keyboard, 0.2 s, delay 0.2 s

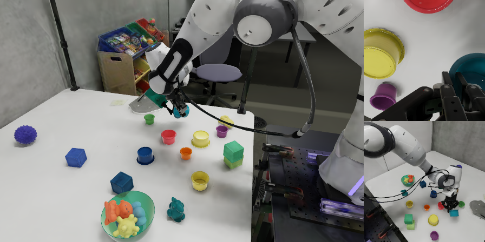R 2 553 895, 31 93 17, -52 2 85, 11. Camera 659, 0 55 83, 100 0 0

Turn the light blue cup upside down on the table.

> d1 f16 w1 x11
